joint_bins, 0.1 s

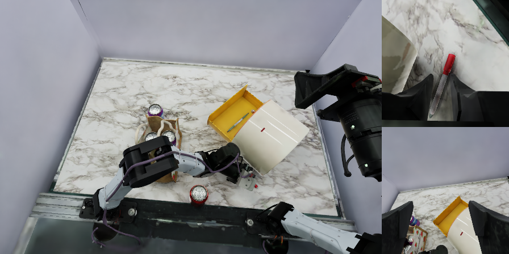R joints 45 56 105 -47 39 14, 218 -235 542, 99 10 2, 10 -96 -28, 90. L joints -65 127 70 28 35 39, 157 -222 23, -23 -89 -40, -87 37 -33, 28. Camera -83 5 855, 48 2 -88, 8 -100 2

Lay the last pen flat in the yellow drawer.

128 128 128 128 128 128 255 128 128 128 128 129 128 48
